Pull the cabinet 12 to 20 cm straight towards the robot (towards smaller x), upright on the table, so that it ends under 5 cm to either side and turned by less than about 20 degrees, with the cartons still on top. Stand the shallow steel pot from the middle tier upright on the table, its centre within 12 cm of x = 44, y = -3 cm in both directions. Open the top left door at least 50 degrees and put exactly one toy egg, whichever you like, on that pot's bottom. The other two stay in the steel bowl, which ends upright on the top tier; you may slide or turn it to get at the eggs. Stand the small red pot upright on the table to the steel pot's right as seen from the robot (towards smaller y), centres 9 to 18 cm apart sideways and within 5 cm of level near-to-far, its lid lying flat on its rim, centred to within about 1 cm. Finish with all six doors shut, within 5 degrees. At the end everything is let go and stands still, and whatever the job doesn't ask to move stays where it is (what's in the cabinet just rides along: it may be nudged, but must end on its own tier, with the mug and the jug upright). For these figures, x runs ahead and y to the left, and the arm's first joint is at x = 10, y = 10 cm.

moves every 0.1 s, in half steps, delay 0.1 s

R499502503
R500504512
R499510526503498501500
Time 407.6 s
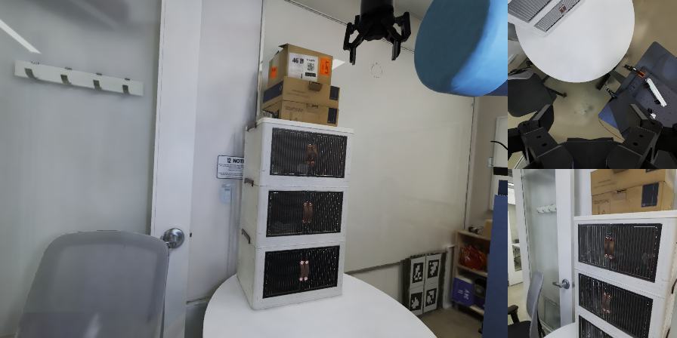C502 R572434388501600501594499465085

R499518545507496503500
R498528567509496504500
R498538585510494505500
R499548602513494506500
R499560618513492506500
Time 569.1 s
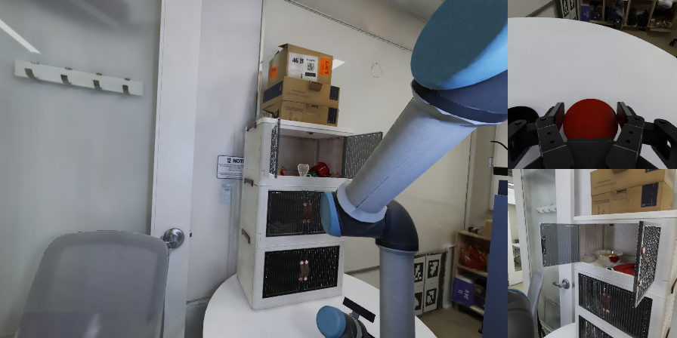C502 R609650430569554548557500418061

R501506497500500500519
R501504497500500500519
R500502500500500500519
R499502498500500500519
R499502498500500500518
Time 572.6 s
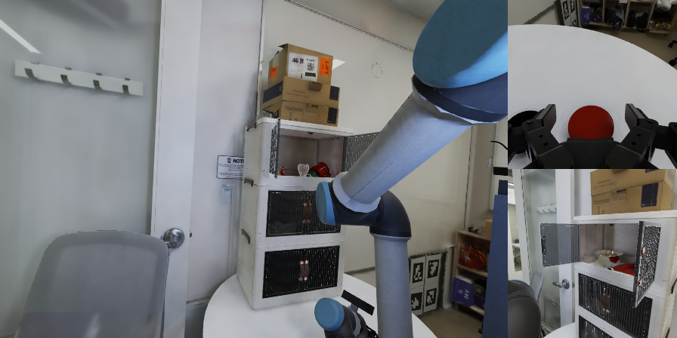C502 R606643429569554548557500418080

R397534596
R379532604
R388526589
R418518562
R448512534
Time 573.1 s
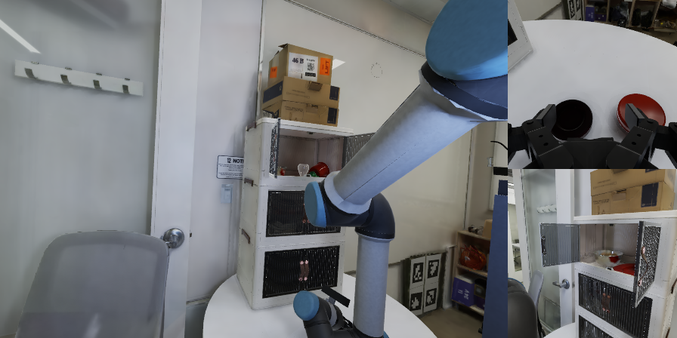C502 R593646443569554548557500418080

R472508515
R487506506
R495504499
R498504497
R500504496
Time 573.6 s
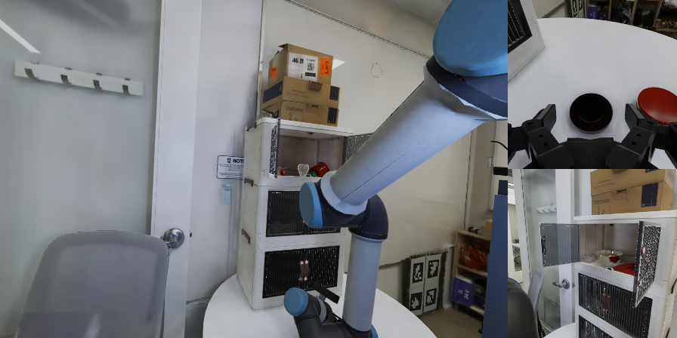C502 R588647446569554548557500418080

R502504496
R502504496
R502502496
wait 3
R508508505
R512516509
R516524514
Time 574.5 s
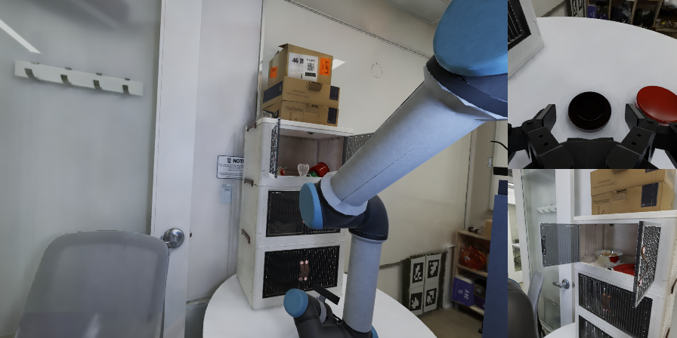C502 R588648446569554548557500418080

R518528517
R520530518
R520532518
R521530520
R521528520
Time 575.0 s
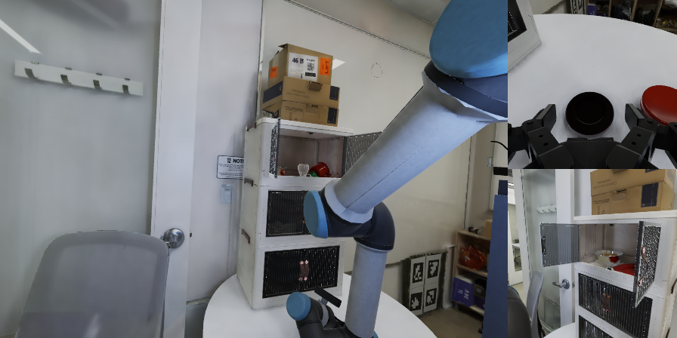C502 R591652448569554548557500418080

R520524518
R518520515
R514514512
R511510510
R507508508
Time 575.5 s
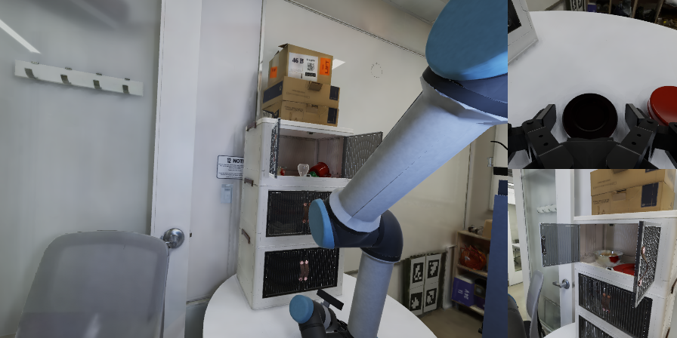C502 R593655450569554548557500418080

R504504507
R503504505500500500460
R502502503500500500460
R501502502500500500460
R499500503
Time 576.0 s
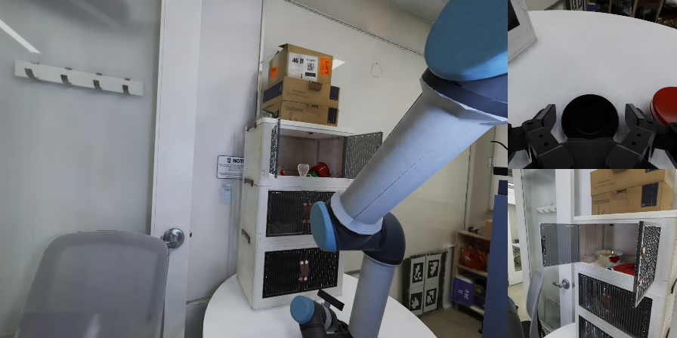C502 R594656451569554548557500418074

R499500503500500500460
R500500500500500500460
R500500500500500500460
R500500500500500500460
hold
